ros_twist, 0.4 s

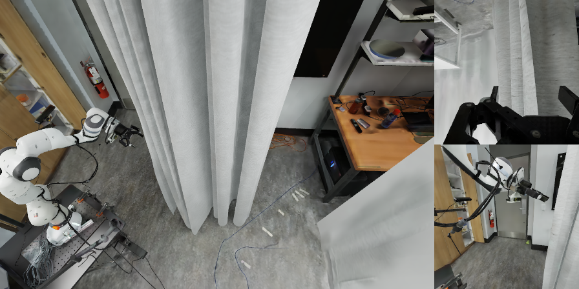R 599 -237 1239, 12 -86 -50, 99 14 0, 88. Camera 111 -1111 2391, 51 30 -81, 50 -87 0

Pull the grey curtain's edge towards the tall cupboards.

twist: {linear: {x: 0.021, y: -0.105, z: 0.000}, angular: {x: 0.00, y: 0.00, z: 0.00}}
gripper: {position: 0.088}
